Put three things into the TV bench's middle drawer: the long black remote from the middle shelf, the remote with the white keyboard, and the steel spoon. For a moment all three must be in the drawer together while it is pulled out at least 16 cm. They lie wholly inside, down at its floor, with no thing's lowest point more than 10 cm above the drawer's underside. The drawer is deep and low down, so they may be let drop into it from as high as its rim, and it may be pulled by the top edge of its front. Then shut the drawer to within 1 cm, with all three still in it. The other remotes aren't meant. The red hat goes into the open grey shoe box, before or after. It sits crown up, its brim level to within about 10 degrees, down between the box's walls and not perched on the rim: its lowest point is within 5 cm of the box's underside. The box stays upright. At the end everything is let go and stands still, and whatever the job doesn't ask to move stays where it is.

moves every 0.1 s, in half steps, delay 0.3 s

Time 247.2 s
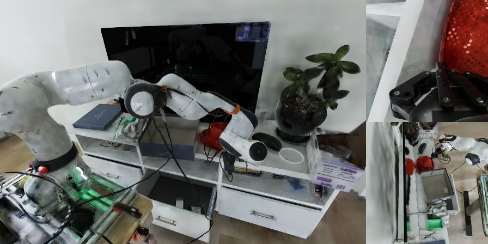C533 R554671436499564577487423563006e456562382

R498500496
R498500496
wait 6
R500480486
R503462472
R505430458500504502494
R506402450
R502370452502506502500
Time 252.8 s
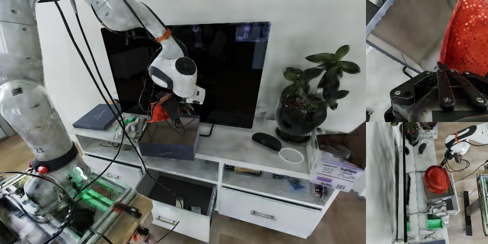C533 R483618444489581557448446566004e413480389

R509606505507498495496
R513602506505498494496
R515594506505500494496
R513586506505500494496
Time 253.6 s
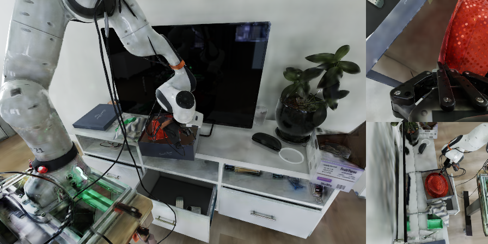C533 R482647444489581557447447566004e426494400

R515550494458498463496
R511554491446496458495
R505554489452496464493
R500552486459496471492
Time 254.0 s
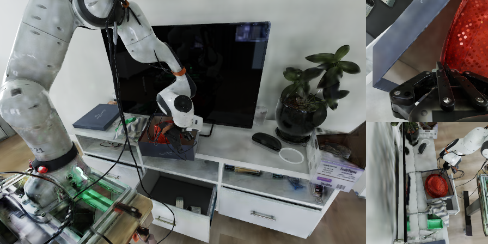C533 R485653443498588548443459571006e427498405

R494546483474496483490
R494540481483496492489
R492534481490496497489
R492528483492496499488
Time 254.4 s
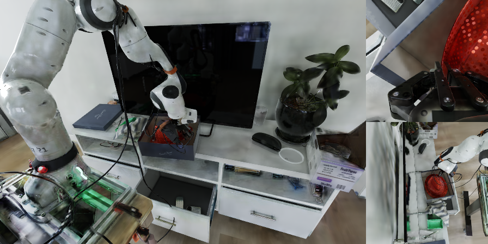C533 R487656444513595529439484577011e423501413

R490524483494496499490
R490522485494496499490
R490520485494496499490
R491514487496496500490
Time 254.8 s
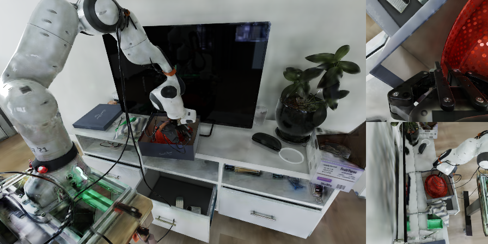C533 R487658443514595527438486578012e423503415

R493508491
R496502498
hold
R502494502
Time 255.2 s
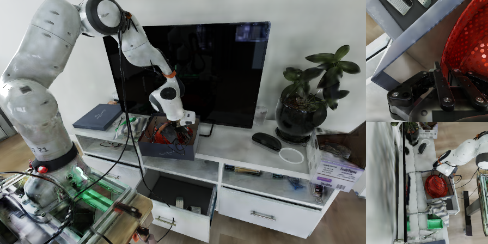C533 R486660441514596525437489577013e423504415

R502494502
R502494502
R502494502
R502494502
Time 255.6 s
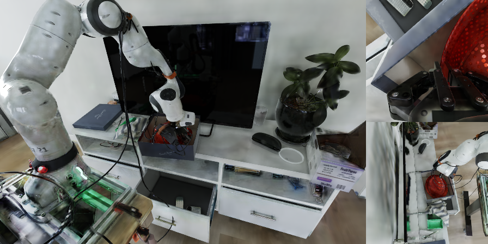C533 R485661441513596525437489577013e423505415

R502494502
R502494502
R502494502
R502494502
R502494502
R502494502
R502494502
R502494502
R502494502
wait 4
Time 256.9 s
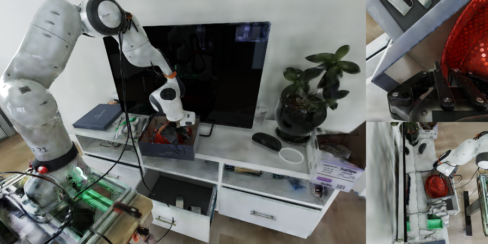C533 R486660441514596525437489577013e424504415

hold
R496500500500500500519
R496498500500500500519
R496498500500500500519
R496496500500500500517
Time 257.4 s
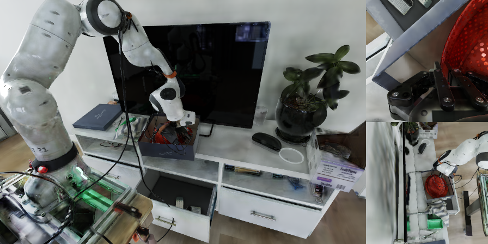C533 R486660441514596525437489577013e424504415

R498494500500500500507
R498494502
R498492502
R498492500
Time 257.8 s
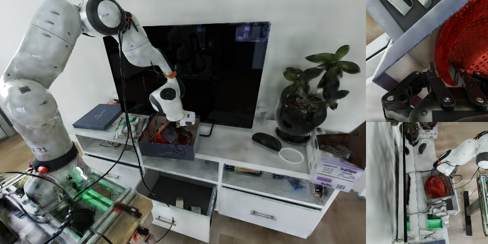C533 R486660441514596525437489577032e423504415

R496470498
R496448498
R492422497
R491402495
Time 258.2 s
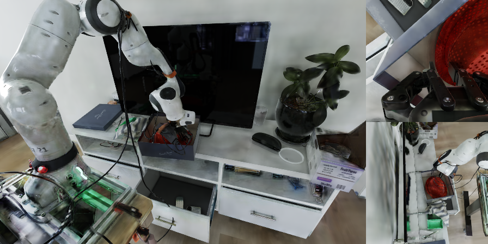C533 R486659441514596526437489577032e423502414

R473390507
R454384517498498500500
R432398534498496502500
R419416543496494502500
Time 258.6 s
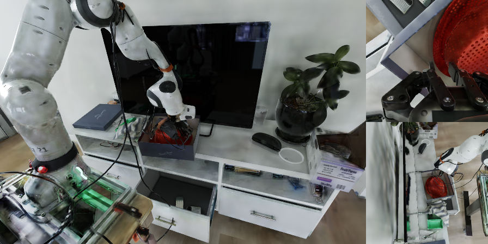C533 R486648441514596526437488576032e418495410

R395438558494488501500
R379456571492482501500
R364472583492476499500
R355480590490470497500
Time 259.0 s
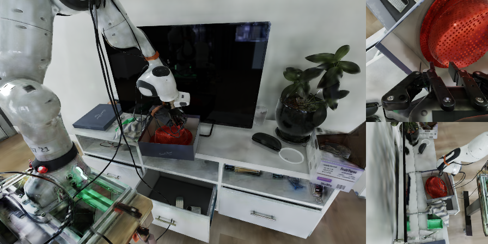C533 R477635448512596527434488574032e408485406

R352490594490468497500
R352494596491466495500
R356500596491466495500
R360504597491466495500
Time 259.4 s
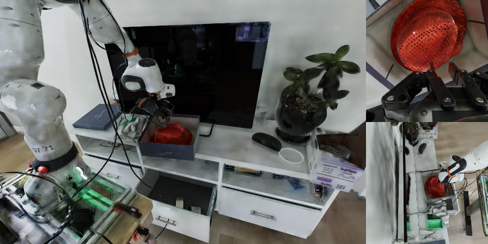C533 R455631462507597525423489563032e397481406

R364510597493466493500
R364518599493468493500
R368528602493468493500
R371538608493468493500
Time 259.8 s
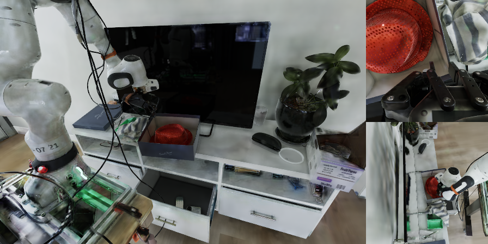C533 R431631477503597523412491548032e387481409

R372546612493470493500
R372554616493470493500
R372560618495472491500
R372564618495472491500e431578575
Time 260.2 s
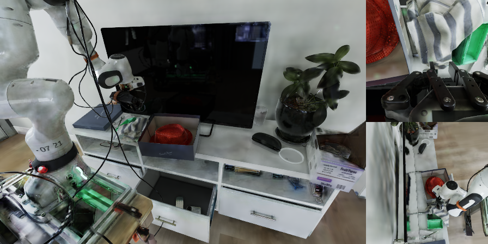C533 R408633491500598521405493531032e378484414

R374568618497474490500e429586574
R374572618497474490500
R385572610499478492500
R394570601499482492500
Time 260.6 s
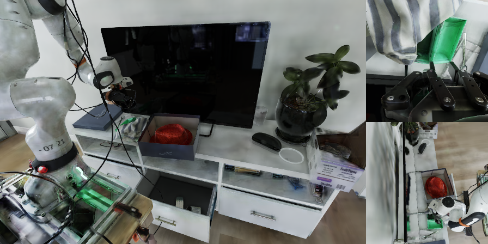C533 R387639506499598520401495516032e368491421

R420560581499486492500
R442552564499490494500
R471538545499494494500
R489526529499498494500
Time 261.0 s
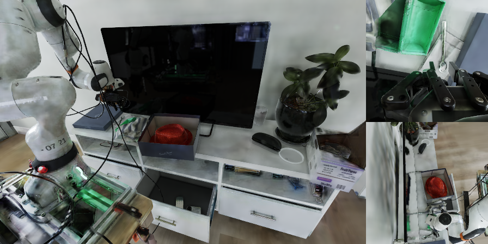C533 R369646519498598520400497505032e360500428

R498520520
R498516514
R497514512
R495514509
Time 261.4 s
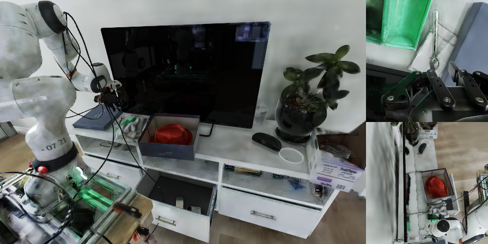C533 R367648523499598520400498504032e358504430

R495514507
R497512506
R500508504
hold
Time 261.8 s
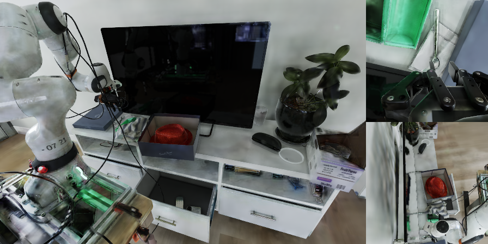C533 R366649523500598520400499504032e357506431

hold
R502496498
R500496498
R498496496
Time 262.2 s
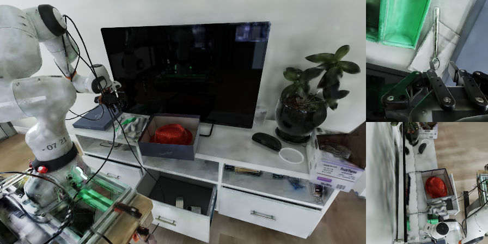C533 R366651524501598519400501504032e356507431

R498496496
R498496496
R498496496
R498496496
R498496496
R498496496
R498496496
R498496496
R498498496
R498498496
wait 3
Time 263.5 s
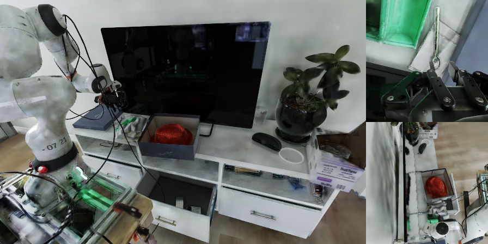C533 R366650524501598519400500504032e356507431

hold
hold
hold
hold
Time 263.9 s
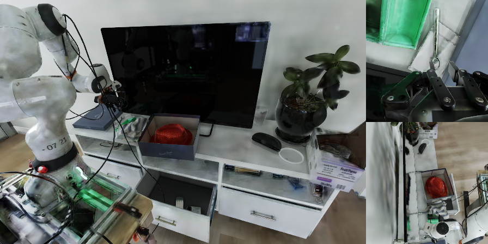C533 R366650524501598519400500504032e356507432

R502522502
R504544502498498500500
R506566503
R509584507498496500500
R510592515
R509594525
R509586529
R507578531
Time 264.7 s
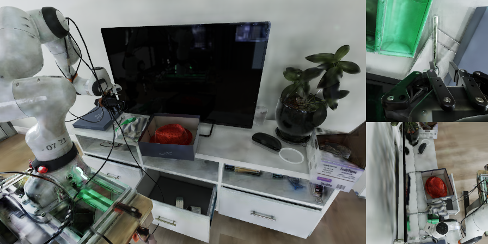C533 R366658521500599516400499504032e357511434

R505564529
R505554527
R505540525
R505528525
